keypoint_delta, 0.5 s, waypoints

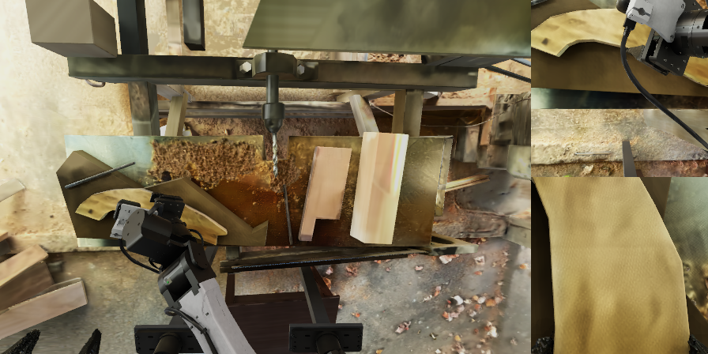R -270 588 -175, -61 77 19, 34 4 94, 61. L -302 327 -304, 0 90 43, 100 0 0, 94. Camera 637, 1 99 -17, 100 -1 0

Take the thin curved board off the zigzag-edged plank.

R512438503500495528492490495 L489522527461500492566496515
